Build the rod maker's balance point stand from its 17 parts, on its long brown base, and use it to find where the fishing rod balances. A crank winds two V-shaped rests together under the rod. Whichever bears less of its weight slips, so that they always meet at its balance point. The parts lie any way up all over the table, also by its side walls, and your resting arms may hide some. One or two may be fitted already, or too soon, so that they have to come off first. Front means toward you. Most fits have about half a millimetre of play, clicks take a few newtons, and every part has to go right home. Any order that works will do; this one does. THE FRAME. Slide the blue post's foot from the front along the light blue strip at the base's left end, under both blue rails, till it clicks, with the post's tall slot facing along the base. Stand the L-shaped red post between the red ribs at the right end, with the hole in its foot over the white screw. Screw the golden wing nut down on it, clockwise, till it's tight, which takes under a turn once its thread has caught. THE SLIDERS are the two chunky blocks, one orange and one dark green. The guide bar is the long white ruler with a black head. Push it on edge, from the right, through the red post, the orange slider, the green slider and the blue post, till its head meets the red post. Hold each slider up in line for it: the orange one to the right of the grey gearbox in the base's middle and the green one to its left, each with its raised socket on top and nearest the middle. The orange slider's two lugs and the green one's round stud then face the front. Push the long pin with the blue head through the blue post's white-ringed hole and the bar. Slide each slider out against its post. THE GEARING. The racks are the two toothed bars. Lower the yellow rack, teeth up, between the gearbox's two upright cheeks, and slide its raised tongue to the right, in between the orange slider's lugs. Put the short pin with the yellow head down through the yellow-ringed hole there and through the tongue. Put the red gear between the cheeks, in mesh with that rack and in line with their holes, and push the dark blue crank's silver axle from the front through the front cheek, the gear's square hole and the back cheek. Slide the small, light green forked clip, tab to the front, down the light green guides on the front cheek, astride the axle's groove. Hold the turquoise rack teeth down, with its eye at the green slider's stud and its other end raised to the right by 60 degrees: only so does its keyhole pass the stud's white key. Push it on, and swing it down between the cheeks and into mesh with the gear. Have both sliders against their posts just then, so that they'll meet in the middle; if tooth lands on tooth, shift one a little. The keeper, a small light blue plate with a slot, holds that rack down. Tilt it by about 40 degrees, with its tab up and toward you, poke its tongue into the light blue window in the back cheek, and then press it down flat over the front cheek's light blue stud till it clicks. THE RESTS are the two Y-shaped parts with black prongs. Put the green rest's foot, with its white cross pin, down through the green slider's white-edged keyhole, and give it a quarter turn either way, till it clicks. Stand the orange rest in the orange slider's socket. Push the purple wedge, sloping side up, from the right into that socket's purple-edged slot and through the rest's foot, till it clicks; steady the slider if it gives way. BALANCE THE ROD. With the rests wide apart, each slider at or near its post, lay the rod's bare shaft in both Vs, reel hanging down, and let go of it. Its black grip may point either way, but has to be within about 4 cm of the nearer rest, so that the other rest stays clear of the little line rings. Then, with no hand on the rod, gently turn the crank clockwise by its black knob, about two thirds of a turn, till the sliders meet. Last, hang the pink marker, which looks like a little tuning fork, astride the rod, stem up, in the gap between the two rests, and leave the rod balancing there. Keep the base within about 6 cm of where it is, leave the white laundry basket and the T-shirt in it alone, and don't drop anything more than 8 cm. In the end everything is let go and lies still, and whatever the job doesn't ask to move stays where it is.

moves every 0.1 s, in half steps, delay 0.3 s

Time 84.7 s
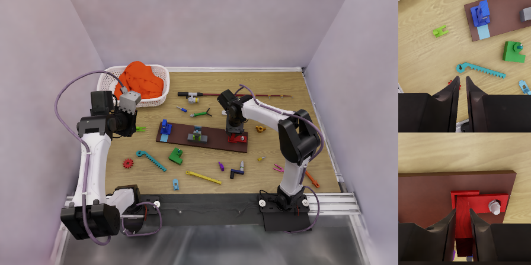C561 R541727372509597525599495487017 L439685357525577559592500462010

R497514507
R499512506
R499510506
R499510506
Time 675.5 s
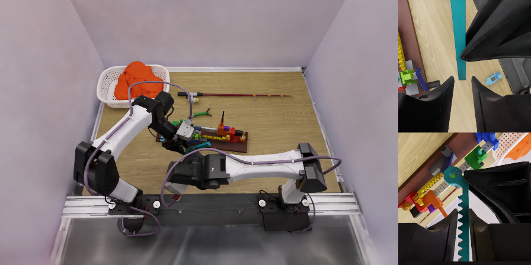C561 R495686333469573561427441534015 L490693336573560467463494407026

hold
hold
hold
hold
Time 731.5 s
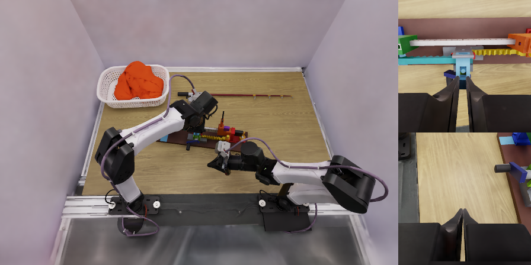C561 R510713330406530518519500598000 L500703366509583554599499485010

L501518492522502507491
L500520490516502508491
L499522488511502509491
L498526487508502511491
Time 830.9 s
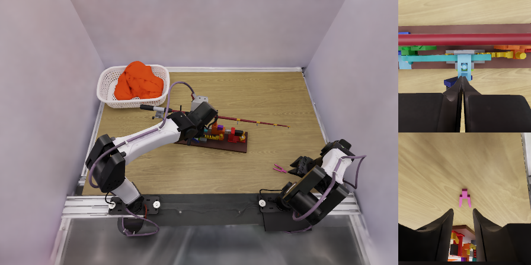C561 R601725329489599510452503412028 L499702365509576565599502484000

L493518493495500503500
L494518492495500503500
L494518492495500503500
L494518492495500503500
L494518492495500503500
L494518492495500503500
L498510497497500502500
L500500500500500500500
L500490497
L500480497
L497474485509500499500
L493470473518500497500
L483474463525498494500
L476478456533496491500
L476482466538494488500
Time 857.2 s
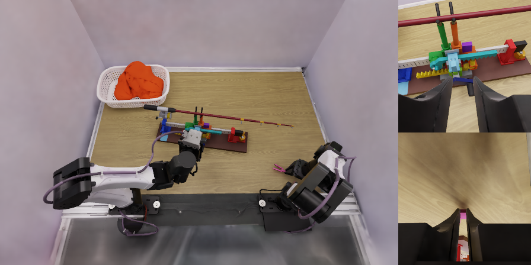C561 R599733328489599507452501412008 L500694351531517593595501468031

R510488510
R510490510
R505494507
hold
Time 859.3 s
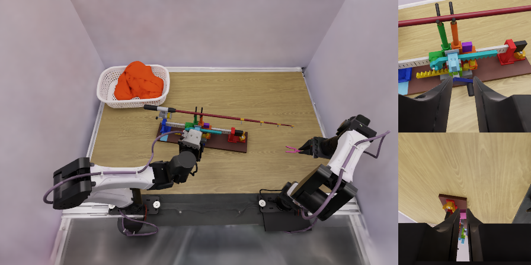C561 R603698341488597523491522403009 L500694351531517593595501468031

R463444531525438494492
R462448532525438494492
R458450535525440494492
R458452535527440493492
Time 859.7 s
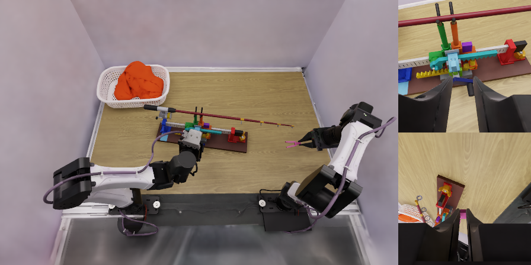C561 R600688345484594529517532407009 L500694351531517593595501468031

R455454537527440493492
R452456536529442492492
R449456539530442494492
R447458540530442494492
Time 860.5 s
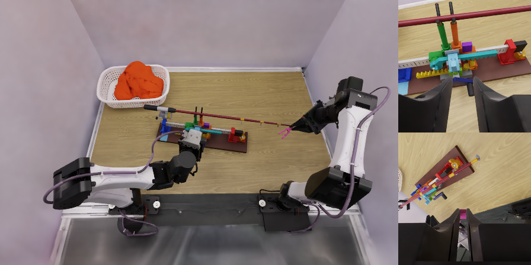C561 R587675355473588538561546436009 L500694351531517593595501468031

R430460547539444499492
R428460551542444500492
R424458552544444500492
R421456551544444500492
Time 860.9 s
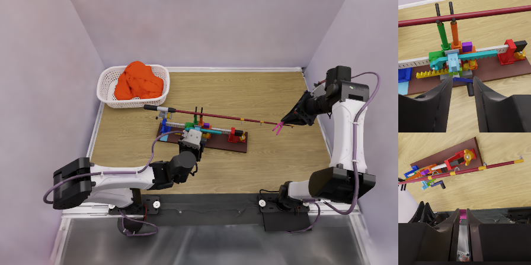C561 R576670359463584538577551462009 L500694351531517593595501468031

R416456550547446501492
R413456550547446504492
R408456546549446507492
R405454546550446508492
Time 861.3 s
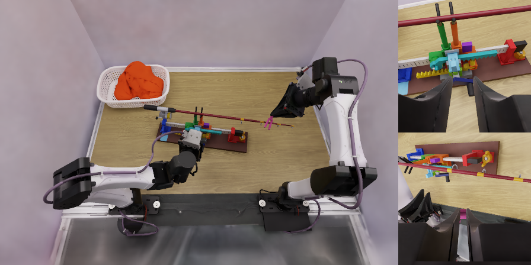C561 R567666363454580539583554486009 L500694351531517593595501468031

R404454544551448510492
R400452542553448512492
R425458536544462510492
R424458535545462512492
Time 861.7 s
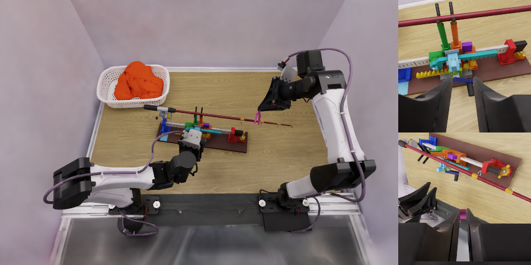C561 R552662367442573537581556518009 L500694351531517593595501468031

R418456534548460512492
R430460530543466511492
R420456530546462514492
R416454530548460515492
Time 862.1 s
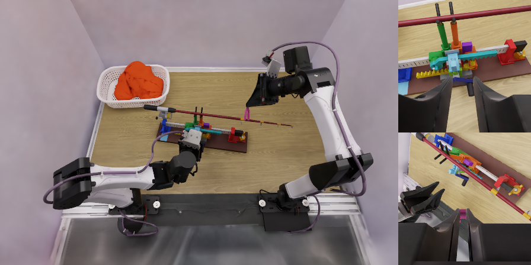C561 R542659369434566535575554538009 L500694351531517593595501468031

R428458527542466514492
R418456526546462516492
R414456524550462518492
R401454524557458521492
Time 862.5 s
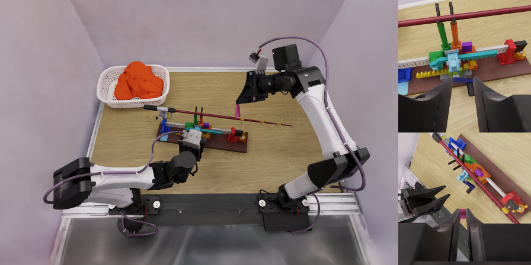C561 R532657370426560532565551556009 L500694351531517593595501468031

R394454524561454523492
R398460526562456525492
R402468528562456525492
R407480527563458524492
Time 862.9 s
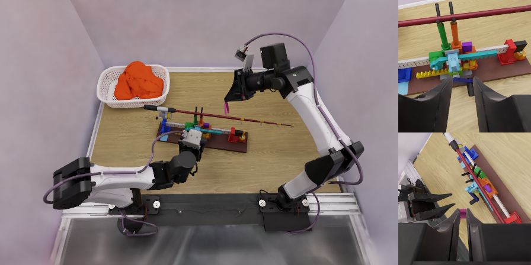C561 R521655372419551528552544573009 L500694351531517593595501468031

R409488528565460525492
R418504526567462526492
R426514528569464527492
R446522521562472525492
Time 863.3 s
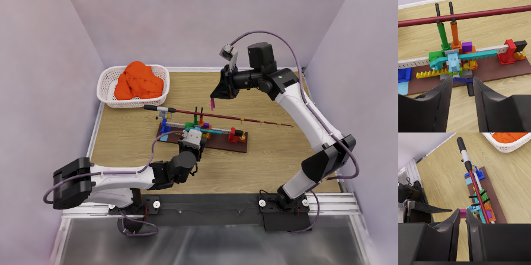C561 R509655374411539522535531588009 L500694351531517593595501468031

R460520516555478522492
R473512510547484521492
R479498505543486519492
R481488501537488518492
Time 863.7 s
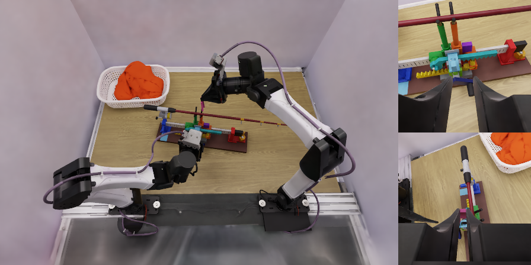C561 R502664377406530517523516596009 L500694351531517593595501468031

R485484496533488516492
R488482494529490514492
R491484491525492511492
R493484490523492511492
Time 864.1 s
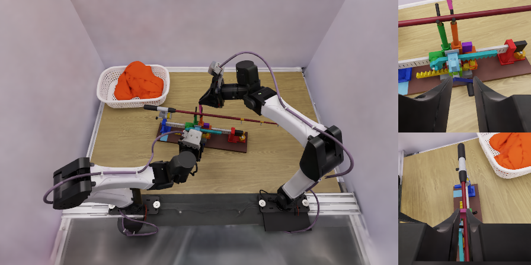C561 R501669378405526517520509598009 L500694351531517593595501468031

R495484489523492511492
R495482489523492511492
R495476489523492511492
R494472492523494511492
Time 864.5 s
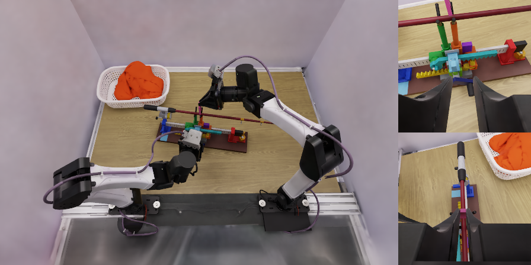C561 R501672378405525516519508598009 L500694351531517593595501468031

R496470491520494510492
R496470491519496509492
R496470491519494509492
R496470491519496509492
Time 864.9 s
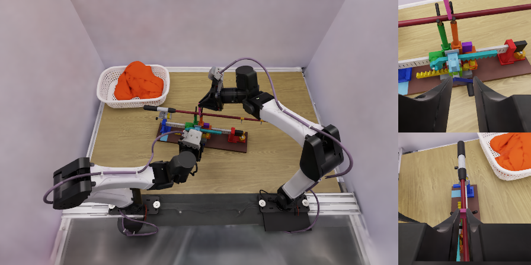C561 R500673378404524516518506598009 L500694351531517593595501468031

R495470493519496509492
R495474496515496507492
R494482499511496505492
R497494502
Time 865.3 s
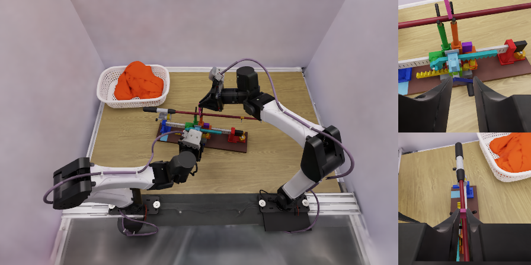C561 R501672377404522516517503599009 L500694351531517593595501468031

hold
hold
R498504501
R498504501
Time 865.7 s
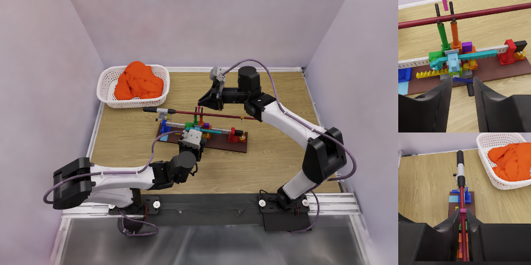C561 R500669377403519515515498599009 L500694351531517593595501468031

R500504503
R498504501
R500504503
R500504503
R500504503
R500504503
R498508501
R498514501494498499492
R497516500494498499492
R496520498494496499492
R499518498
R499520498
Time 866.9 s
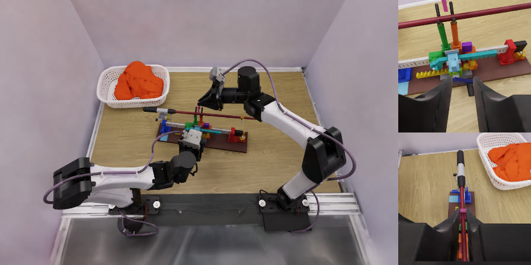C561 R500670377403519515515499599009 L500694351531517593595501468031

R499520498
R502524499
R502530499
R502532499
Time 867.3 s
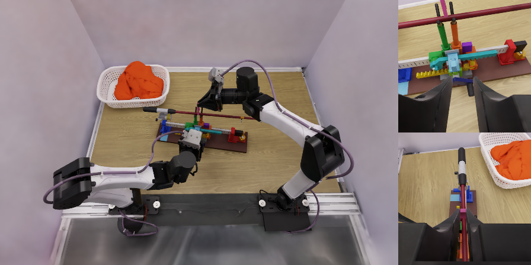C561 R499671377403519513513500599009 L500694351531517593595501468031

R502532499
R502528499
R503522500
R503516500
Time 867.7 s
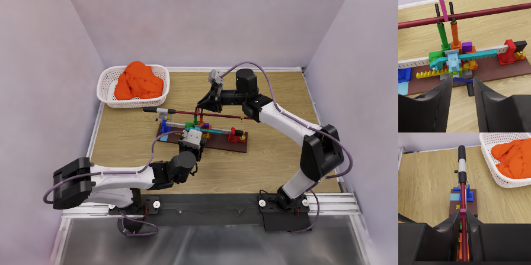C561 R499674377403520513513500599009 L500694351531517593595501468031

R503514500
R503514498
R503516498
R503516498
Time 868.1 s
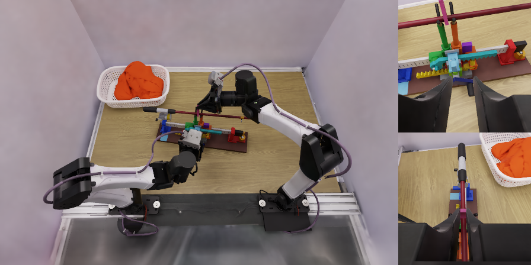C561 R499675377403519513513500599009 L500694351531517593595501468031

R503512500
R501504502
hold
hold
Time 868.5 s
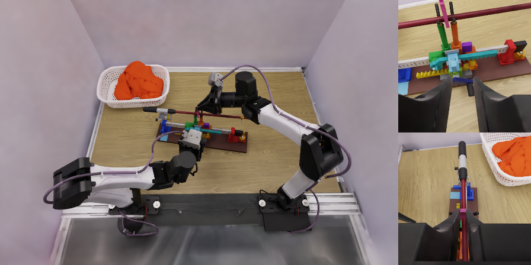C561 R499677376403520513513500599009 L500694351531517593595501468031

hold
hold
R503506500
R503510500
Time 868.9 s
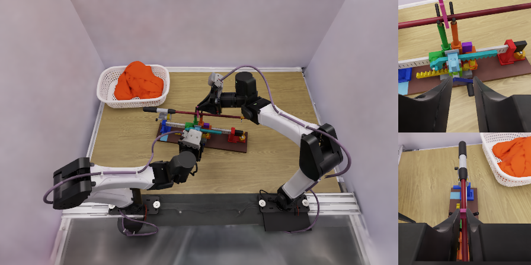C561 R499677376403519512513500599009 L500694351531517593595501468031

R503514500
R501514502
R501514502
R501514502
R501512502
R501510502
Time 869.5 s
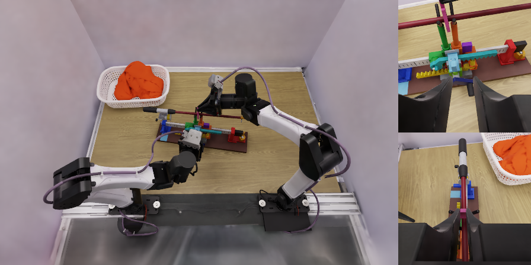C561 R499679376403519512513500599009 L500694351531517593595501468031

R501508502
R501510502
R501506502
R501504502
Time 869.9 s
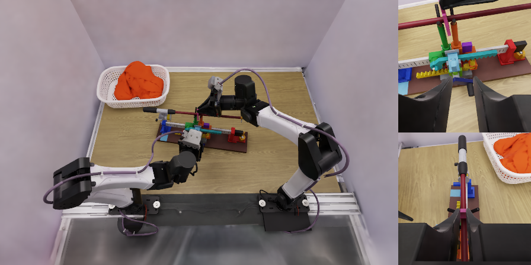C561 R499681376403519512512500599009 L500694351531517593595501468031

hold
hold
R503502500497500500514
R503502500497500500513
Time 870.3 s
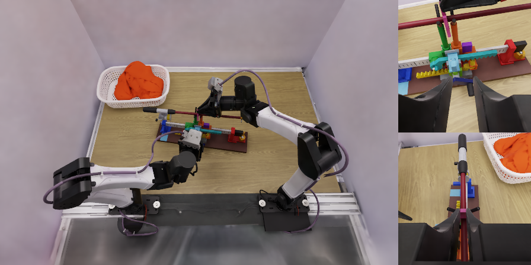C561 R499681376403519512512500599009 L500694351531517593595501468031

R503502500497500500512
hold
hold
hold
hold
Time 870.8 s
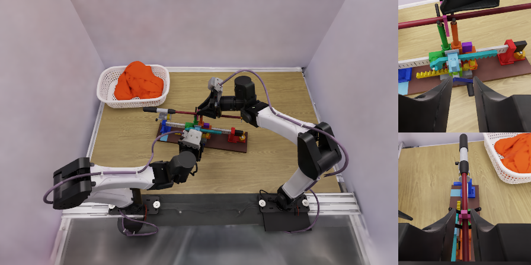C561 R499682376403519512512500599021 L500694351531517593595501468031

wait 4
R503490500
R504480499
R509462499
R512440499
R516414498507500503500
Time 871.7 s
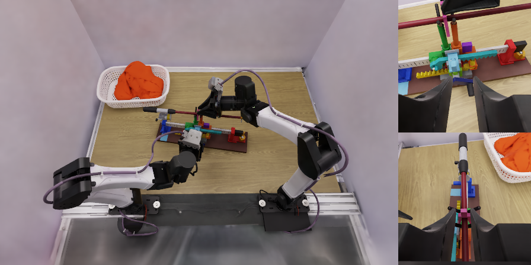C561 R500682376403520512512501599021 L500694351531517593595501468031

R518398494508500504500
R522390489508498504500
R522388487508498504500
R521404488507498503500
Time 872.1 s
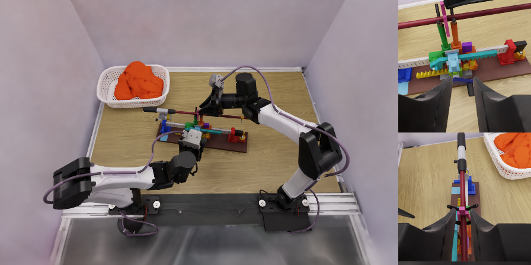C561 R502678377403522512514504599021 L500694351531517593595501468031

R520422486506498501500
R514446485
R510460486506498501500
R506468488508498501500
